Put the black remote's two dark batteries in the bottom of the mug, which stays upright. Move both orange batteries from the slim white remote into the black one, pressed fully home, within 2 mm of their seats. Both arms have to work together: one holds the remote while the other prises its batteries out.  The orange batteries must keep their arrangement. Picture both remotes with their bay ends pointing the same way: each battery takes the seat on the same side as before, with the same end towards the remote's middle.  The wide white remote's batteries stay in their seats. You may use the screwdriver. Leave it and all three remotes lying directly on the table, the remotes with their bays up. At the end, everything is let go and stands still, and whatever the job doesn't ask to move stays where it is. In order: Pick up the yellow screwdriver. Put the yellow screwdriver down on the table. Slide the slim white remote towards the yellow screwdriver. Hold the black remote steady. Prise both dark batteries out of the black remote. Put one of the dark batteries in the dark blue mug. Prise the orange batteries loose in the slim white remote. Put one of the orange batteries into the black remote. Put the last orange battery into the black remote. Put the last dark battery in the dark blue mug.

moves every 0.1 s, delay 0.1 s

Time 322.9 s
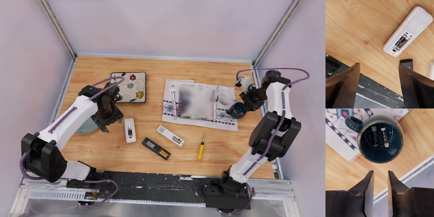C562 R606706363480594528574495567016 L444701336489599512573500568058

R501477497518509519500
R499479499516507517500
R497481501514505514500
R497483500513505513500
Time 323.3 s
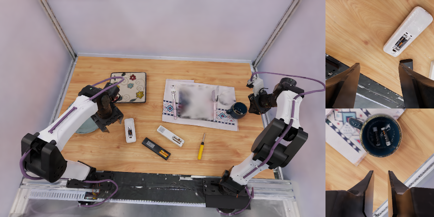C562 R608702359470586542581499559016 L444701336489599512573500568058

R498484500511505511500
R499484502509504508500
R498485504508502506500
R497487504506501504500
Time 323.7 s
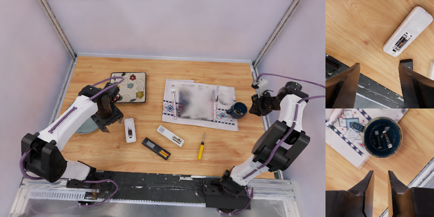C562 R608701359466581548583502556016 L444701336489599512573500568058

R498487503506501504500
R499488503506502503500
R500489502505502503500
R500492501503501502500
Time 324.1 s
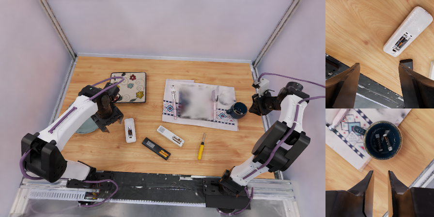C562 R607700359464579550583502556016 L444701336489599512573500568058

R499496501
hold
hold
hold
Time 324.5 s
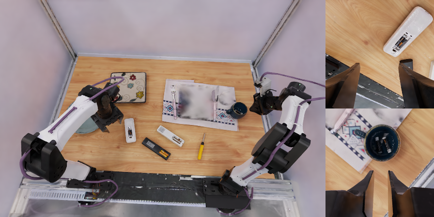C562 R607698360463577553583502555016 L444701336489599512573500568058

hold
hold
hold
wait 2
R501502500
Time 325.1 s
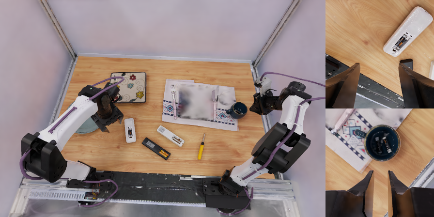C562 R607697360463577553583502555016 L444701336489599512573500568058

R501503500
R501503500
R501503500
hold
